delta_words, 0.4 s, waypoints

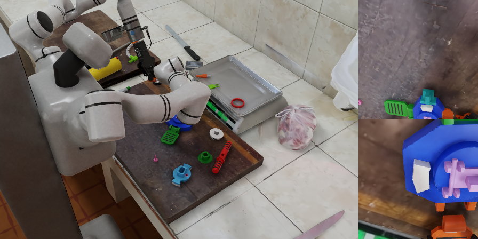R 44 943 1113, 22 83 51, -91 -1 41, 49. L -101 829 1119, 34 85 -41, 45 24 86, 13. Camera 1010, 0 68 73, 100 0 0

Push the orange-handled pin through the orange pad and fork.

R left 4 down 6 near 8 tipnear 1 tipleft 1 close 13 L left 20 down 50 near 10 tipaway 1 cw 5 tipleft 2 close 13
